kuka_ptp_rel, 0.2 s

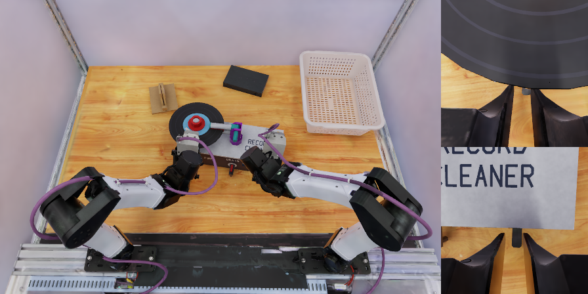R joints 49 86 42 -13 35 47, 269 -115 56, 71 -5 -71, -13 -99 -6, 21. L joints -45 86 28 23 -34 -19, 304 123 62, 87 -8 -48, -11 -99 -5, 20. Camera -171 17 974, 50 1 -87, 1 -100 0

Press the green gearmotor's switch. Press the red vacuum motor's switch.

R: PTP_REL {A1 0.13, A2 -0.34, A3 -0.38, A4 -0.05, A5 0.39, A6 0.06}
R: GRIP(19.6)
L: PTP_REL {A1 -0.73, A2 0.46, A3 0.67, A4 -0.42, A5 -0.33, A6 -0.22}
L: GRIP(19.5)
